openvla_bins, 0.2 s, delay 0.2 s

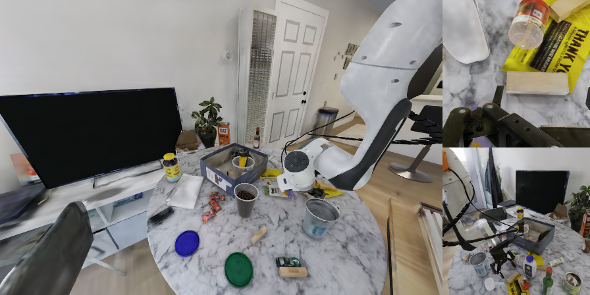R 405 210 661, 52 49 71, 64 33 -70, 88. Camera 530, -3 -90 -44

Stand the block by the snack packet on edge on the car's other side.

128 128 128 128 128 128 254
